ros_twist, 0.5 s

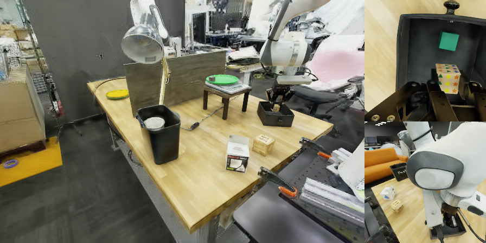R 423 -322 79, -1 1 -100, 67 75 0, 30. Camera 28 568 479, 70 -51 -50, -59 -80 -2

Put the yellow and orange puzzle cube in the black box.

twist: {linear: {x: 0.000, y: 0.000, z: -0.050}, angular: {x: 0.00, y: 0.00, z: 0.00}}
gripper: {position: 0.000}
